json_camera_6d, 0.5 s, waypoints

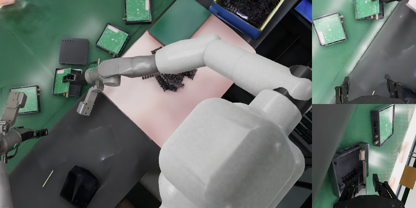R -338 -87 1153, -77 5 64, -64 -16 -75, 28. L -406 85 983, 2 -9 100, 100 8 -1, 72. Camera 1154, 0 -16 -99
{"right": {"position": [-0.338, -0.087, 1.153], "rotation": [-0.063, 0.985, -0.160, -0.641, -0.163, -0.750], "gripper": 0.028}, "left": {"position": [-0.406, 0.085, 0.983], "rotation": [0.081, -0.992, -0.094, 0.997, 0.083, -0.010], "gripper": 0.072}}

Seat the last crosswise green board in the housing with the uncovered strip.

{"right": {"position": [-0.317, -0.085, 1.166], "rotation": [-0.070, 0.985, -0.157, -0.837, -0.144, -0.527], "gripper": 0.029}, "left": {"position": [-0.406, 0.085, 0.983], "rotation": [0.082, -0.992, -0.093, 0.996, 0.083, -0.010], "gripper": 0.072}}
